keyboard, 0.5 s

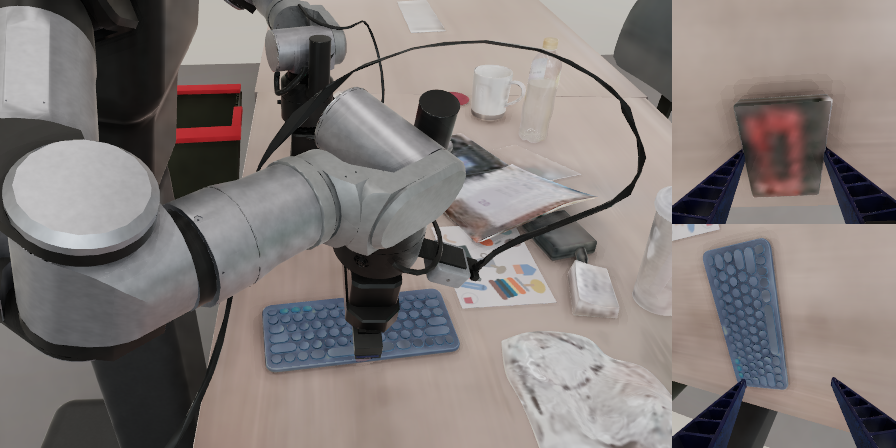R 22 523 541, -1 95 31, 4 31 -95, 86. L -65 619 983, -1 100 0, 2 0 -100, 78. Camera 647, -1 57 82, 100 1 0

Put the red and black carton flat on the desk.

R> x1 L> d21 r12 s56 q27 x15
